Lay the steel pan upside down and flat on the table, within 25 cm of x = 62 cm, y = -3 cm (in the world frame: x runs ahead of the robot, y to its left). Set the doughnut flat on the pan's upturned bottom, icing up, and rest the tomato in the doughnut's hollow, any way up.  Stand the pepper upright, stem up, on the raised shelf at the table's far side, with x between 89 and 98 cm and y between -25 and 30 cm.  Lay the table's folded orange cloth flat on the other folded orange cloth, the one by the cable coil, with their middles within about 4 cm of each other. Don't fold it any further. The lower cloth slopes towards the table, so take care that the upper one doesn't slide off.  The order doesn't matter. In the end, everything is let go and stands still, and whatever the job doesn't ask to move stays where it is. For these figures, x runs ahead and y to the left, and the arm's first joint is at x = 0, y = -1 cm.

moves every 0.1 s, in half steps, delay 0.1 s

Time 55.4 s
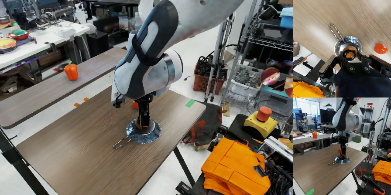C539 R497638385500600499488501599061e553493321

R504502499
R504502499
R504502499
R504502499
hold
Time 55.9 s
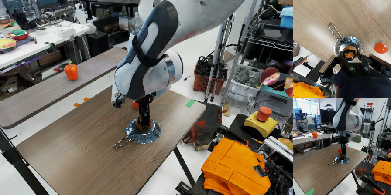C539 R497639385500600499489501599061e553493321

hold
hold
hold
hold
